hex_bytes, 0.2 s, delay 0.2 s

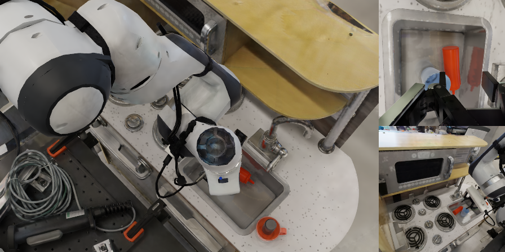R 88 1086 423, 12 94 31, 64 -31 70, 50. Camera 1155, 0 90 43, 100 0 0

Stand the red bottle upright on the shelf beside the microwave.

8027FB7FE7FF7FE80C6EE
